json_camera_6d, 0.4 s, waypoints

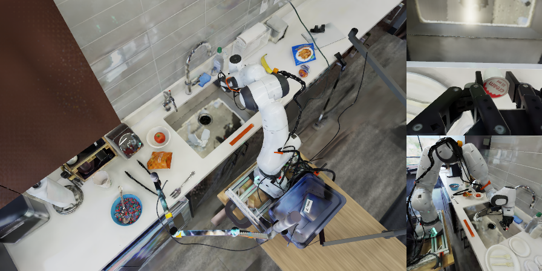R 236 -337 1796, 15 29 95, -70 -64 31, 34. Camera 1713, 0 -46 -89
{"arm": {"position": [0.236, -0.337, 1.796], "rotation": [-0.695, 0.712, -0.102, -0.703, -0.641, 0.308], "gripper": 0.034}}

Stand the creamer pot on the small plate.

{"arm": {"position": [0.296, -0.421, 1.873], "rotation": [-0.766, 0.640, -0.058, -0.613, -0.701, 0.364], "gripper": 0.001}}
